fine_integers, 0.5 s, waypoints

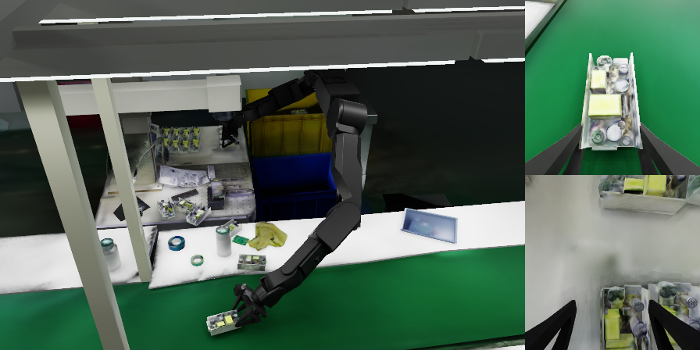R 439 -398 30, 50 -1 -86, -1 -100 1, 71. L 438 670 3, 76 19 -62, 24 -97 0, 49. Camera 455 1631 1210, -9 -82 -56, -99 10 0
43928,-39794,3032,30231,-132,8159,7086,43847,66973,293,-27160,-3250,-13186,4865

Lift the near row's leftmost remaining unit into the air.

42958,-39860,2793,30228,-70,8097,7112,43833,66949,275,-27157,-3254,-13171,552
